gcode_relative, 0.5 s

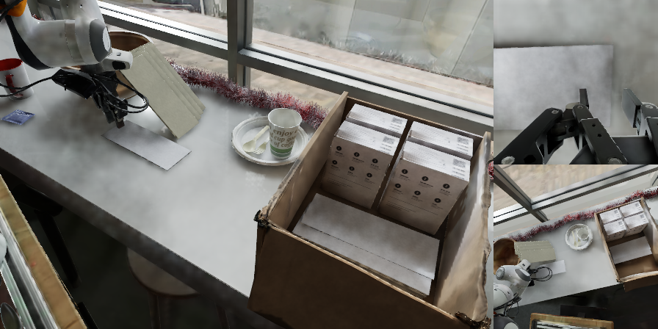R 416 298 27, 0 -3 -100, -20 98 -3, 40. Camera 134 -542 603, 52 53 -68, 73 -69 2

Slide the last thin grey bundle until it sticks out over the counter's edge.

G91 G1 X0.4 Y1.3 Z-16.3 A0.0 B-0.1 C-0.5 S40.3
